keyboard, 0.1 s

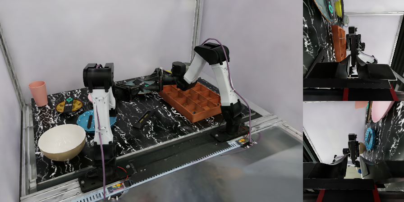R -28 547 1109, -100 1 -8, 1 100 0, 40. L -77 545 1055, 49 -1 87, -1 -100 -1, 16. Camera 705, 0 51 86, 100 0 0

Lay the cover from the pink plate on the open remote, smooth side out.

L> x16
